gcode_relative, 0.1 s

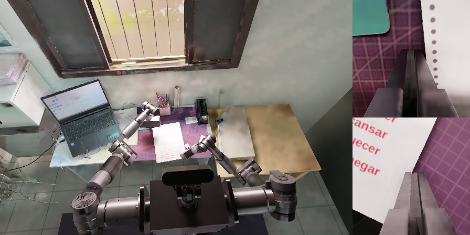R 426 -61 19, 35 23 -91, 52 -85 -1, 0. L 628 187 16, 0 0 -100, -6 -100 0, 0. Camera -159 38 1314, 56 -3 -83, -8 -100 -2

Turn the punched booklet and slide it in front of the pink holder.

T1 G91 G1 X3.7 Y-5.7 Z16.8 A-0.6 B0.4 C0.9 S0.0
T2 G91 G1 X-0.5 Y5.1 Z13.9 A0.0 B0.0 C0.0 S0.3
